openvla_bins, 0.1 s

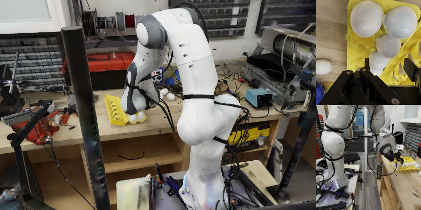R -152 12 1342, -25 44 86, -88 26 -39, 62. Camera 772, 0 -86 -51

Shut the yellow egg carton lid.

124 122 125 111 133 122 233
